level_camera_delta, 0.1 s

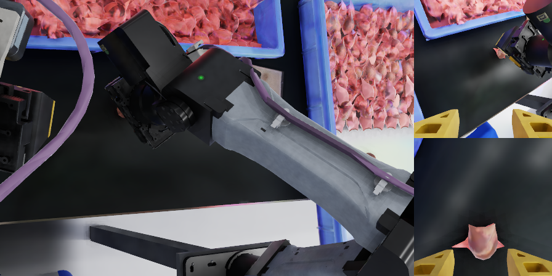R 254 668 114, 10 99 12, 63 3 -78, 36. L 69 501 77, 56 77 31, 83 -50 -25, 36. Camera 708, 49 87 9, 87 -49 0

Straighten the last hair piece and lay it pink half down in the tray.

R500511499498496498501 L500500500500500500501
